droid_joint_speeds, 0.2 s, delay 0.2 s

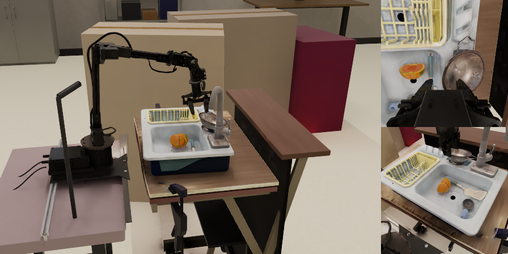R joints 4 3 8 -1 70 -80, 334 14 155, 13 -4 -99, 98 -12 14, 34. Camera 29 -1182 641, 21 89 -41, 97 -22 0

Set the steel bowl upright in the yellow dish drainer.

[0.02, 0.01, 0.09, 0.00, -0.11, 0.02, 0.37]
